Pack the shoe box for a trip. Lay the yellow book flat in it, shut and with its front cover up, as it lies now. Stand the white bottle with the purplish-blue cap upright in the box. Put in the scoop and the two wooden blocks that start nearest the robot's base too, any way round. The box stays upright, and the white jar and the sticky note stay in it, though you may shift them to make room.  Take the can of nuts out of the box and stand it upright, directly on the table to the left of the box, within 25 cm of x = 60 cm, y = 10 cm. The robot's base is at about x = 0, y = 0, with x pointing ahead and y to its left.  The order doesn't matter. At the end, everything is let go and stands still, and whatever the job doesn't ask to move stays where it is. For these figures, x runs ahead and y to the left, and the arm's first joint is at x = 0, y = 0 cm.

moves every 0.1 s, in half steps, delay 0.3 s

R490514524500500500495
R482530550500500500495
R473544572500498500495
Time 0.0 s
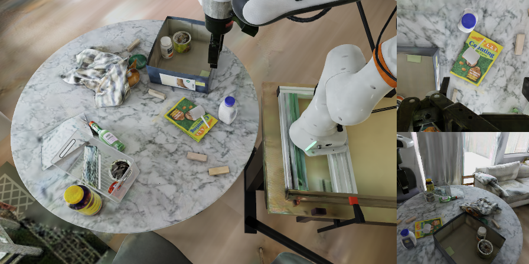C564 R511659395501600499479499402088e627579369

R475540569
R473544572501496498494
R468542576503496499495
R464542586
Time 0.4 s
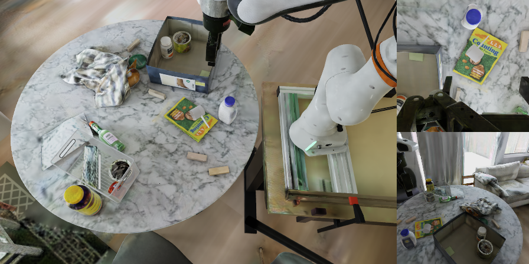C564 R509662400501600498479498402082e624578370

R470532573
R468532576503496499494
R464534579503494499494
R460538588503494499500
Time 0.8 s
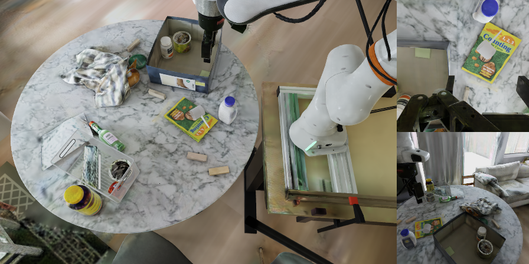C564 R506670410501600498479498402077e617577372

R466532575
R464534579501496498495
R463536580501496498495
R459540587
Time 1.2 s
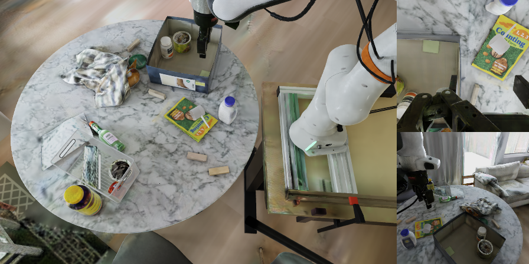C564 R503675419500600498480498402071e609576374

R464534571
R461536572500496500495
R459538576499496502495
R456542583
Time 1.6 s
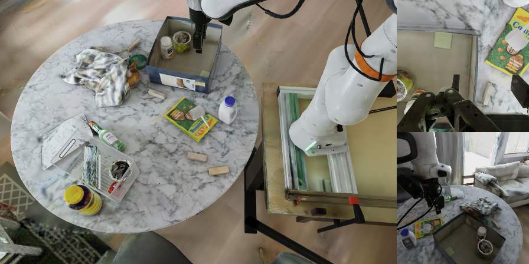C564 R499681430501600499480500402066e600576377

R463534573
R462536575500496500495
R458538577500496500495
R454542584
